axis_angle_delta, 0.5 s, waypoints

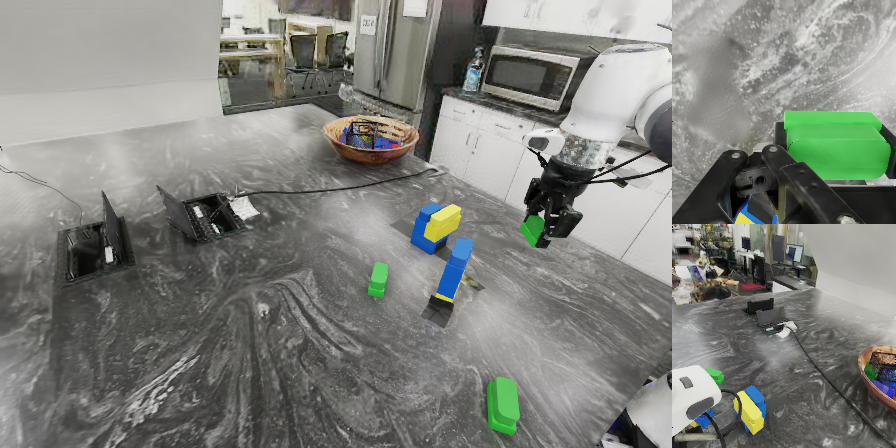R 321 -108 107, 2 0 -100, -51 86 -1, 63. Camera 385 574 497, 43 -69 -58, -83 -55 4

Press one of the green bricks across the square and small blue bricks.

position: 16.3 0.3 3.2; rotation: -0.01 0.04 1.00 37.6; gripper: 2.3
